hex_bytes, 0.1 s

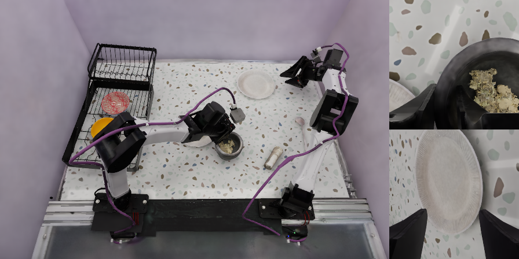R 421 858 754, -56 53 64, 64 76 -8, 52. L 129 860 457, 69 64 33, 44 -1 -90, 19. Camera 942, 1 87 49, 100 -1 0

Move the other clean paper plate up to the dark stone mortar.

7FD808802800800800678800800800800800800FFF
